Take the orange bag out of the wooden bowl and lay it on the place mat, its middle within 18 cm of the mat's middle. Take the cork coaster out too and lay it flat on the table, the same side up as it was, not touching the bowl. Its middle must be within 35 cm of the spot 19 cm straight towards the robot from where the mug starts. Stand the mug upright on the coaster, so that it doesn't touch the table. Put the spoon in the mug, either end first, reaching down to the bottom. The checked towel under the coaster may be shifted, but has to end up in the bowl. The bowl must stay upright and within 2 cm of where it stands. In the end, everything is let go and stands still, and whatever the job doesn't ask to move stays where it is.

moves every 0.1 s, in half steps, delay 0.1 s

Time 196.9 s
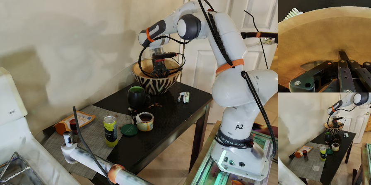C531 R534676558518585450406500466000e564567492

R500512502
R499516506
R499522508
R497522509502500502500
R498524511
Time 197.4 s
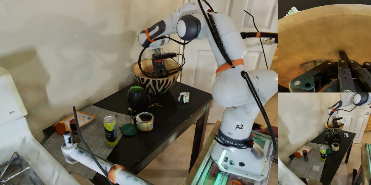C531 R534677558518585450406500466000e564568492

R498524512506500501500
R498524512506500501500
R496528515509500503500
R497530517511500502500
R497528517511500504500
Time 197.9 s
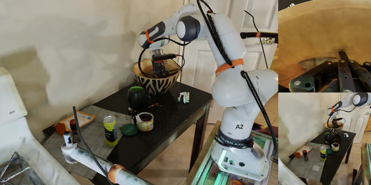C531 R533679559517585451406500467000e564569493

R497528517513500504500
R497526517513500504500
R497524517513500504500
R497528519515500506500
R496532523517500505500
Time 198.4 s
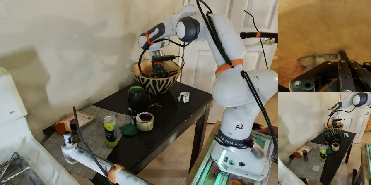C531 R533681560517586452406500467000e564569493

R496534523519500505500
R494540527519500507500
R493544530521500507500
R493546530519500507500
R500500500500500500500
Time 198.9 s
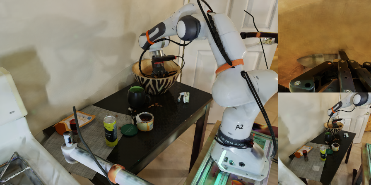C531 R532681561516588455406500467000e564568492

R500500500
hold
hold
hold
hold
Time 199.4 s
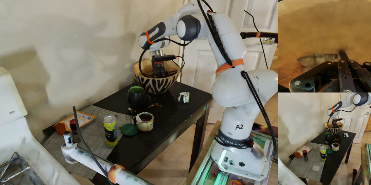C531 R532681561516588454406500467000e564568492

hold
hold
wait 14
R500492502504506499500
R500482502506510499500
R498478502509526494500
